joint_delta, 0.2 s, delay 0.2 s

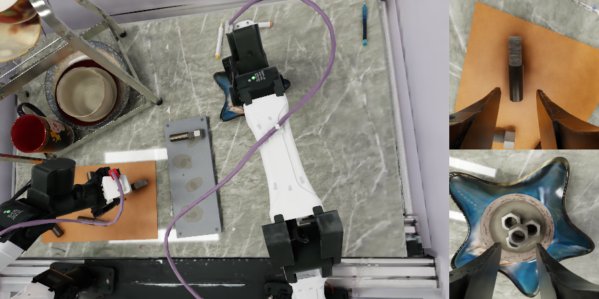R joints 15 136 120 -44 -1 -4, 535 -160 75, 49 16 -86, 33 -95 1, 44. L joints -18 82 46 -35 22 43, 252 181 59, 18 -47 -86, -91 -41 3, 45. Camera 304 -194 707, 10 15 -98, 3 -99 -14

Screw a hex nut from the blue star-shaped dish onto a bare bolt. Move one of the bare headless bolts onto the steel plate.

R500500500500500500501 L502498490508485497501
